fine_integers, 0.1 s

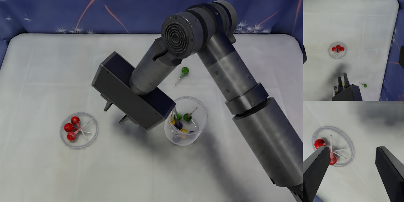R 494 93 104, 4 39 -92, -56 -75 -34, 39. L 456 384 415, 28 -2 -96, 96 0 28, 80. Camera 279 29 601, 45 -4 -89, -3 -100 3
49401,9288,10424,-26229,8210,1087,3947,45620,38409,41539,20590,20628,2766,8000

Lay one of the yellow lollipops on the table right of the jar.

49580,3876,13218,-27977,7833,785,3980,45441,38420,41371,20605,20632,2771,8000
